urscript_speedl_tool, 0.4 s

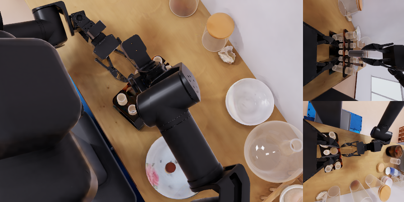R -36 1043 318, -28 89 36, 80 1 60, 28. L -62 1152 348, 69 27 -67, -69 0 -72, 41. Camera 1203, 0 97 22, 100 0 0

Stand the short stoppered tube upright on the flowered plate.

speedl(in_tool([-0.101, -0.026, -0.170, -0.02, -0.01, 0.02]), a=5) # right
rq_move(255) # right
speedl(in_tool([0.010, 0.001, -0.147, 0.00, 0.00, 0.00]), a=5) # left
rq_move(142) # left
